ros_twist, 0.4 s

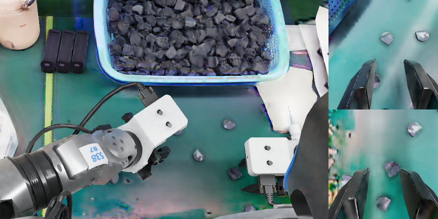R 141 -63 35, -1 51 -86, 100 0 -1, 33. L 201 70 33, 34 -58 -74, -85 -52 2, 33. Camera -4 201 718, 34 -19 -92, -6 -98 18

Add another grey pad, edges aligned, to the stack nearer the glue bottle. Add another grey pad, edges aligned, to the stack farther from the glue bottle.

right_twist: {linear: {x: -0.022, y: -0.008, z: 0.000}, angular: {x: 0.03, y: 0.02, z: 0.06}}
right_gripper: {position: 0.034}
left_twist: {linear: {x: -0.007, y: -0.046, z: 0.000}, angular: {x: -0.01, y: -0.02, z: -0.48}}
left_gripper: {position: 0.034}
